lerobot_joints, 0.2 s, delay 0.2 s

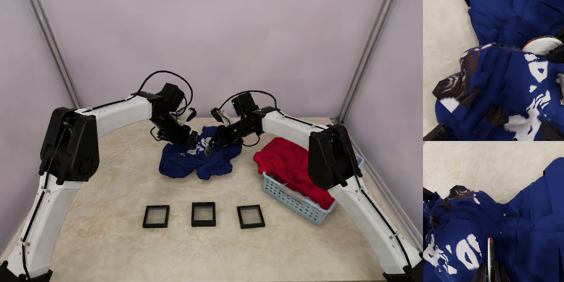R joints 30 156 140 -33 -30 7, 523 7 59, 25 72 -64, 64 -62 -46, 7. L joints -28 137 121 -47 6 2, 498 110 79, 35 -31 -88, -55 -83 7, 82. Camera -174 15 648, 77 0 -64, 0 -100 0
{"right_j1.pos": 29.5, "right_j2.pos": 155.8, "right_j3.pos": 140.1, "right_j4.pos": -32.9, "right_j5.pos": -30.0, "right_j6.pos": 7.0, "right_grip.pos": 8, "left_j1.pos": -28.1, "left_j2.pos": 137.1, "left_j3.pos": 120.9, "left_j4.pos": -46.7, "left_j5.pos": 6.3, "left_j6.pos": 2.5, "left_grip.pos": 90}

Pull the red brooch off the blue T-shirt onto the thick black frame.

{"right_j1.pos": 29.5, "right_j2.pos": 155.8, "right_j3.pos": 140.1, "right_j4.pos": -32.8, "right_j5.pos": -30.0, "right_j6.pos": 7.0, "right_grip.pos": 0, "left_j1.pos": -28.1, "left_j2.pos": 141.6, "left_j3.pos": 121.0, "left_j4.pos": -41.9, "left_j5.pos": 6.9, "left_j6.pos": 3.3, "left_grip.pos": 89}
